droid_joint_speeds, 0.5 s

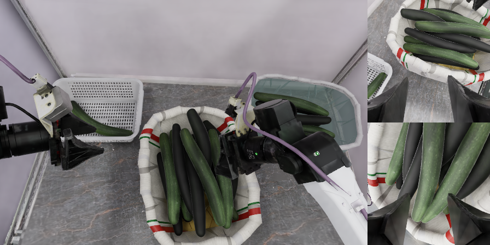R joints 25 91 102 -67 -22 8, 287 -90 283, 29 56 -77, 48 -79 -39, 51. L joints 6 89 118 -82 60 45, 303 204 403, 39 -84 -39, -89 -45 8, 53. Camera 70 20 888, 49 -1 -87, 0 -100 1

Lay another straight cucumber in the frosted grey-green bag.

[0.09, 0.03, -0.04, 0.04, 0.11, 0.16, 0.40, 0.00, 0.02, 0.02, -0.13, 0.09, 0.21, 0.38]
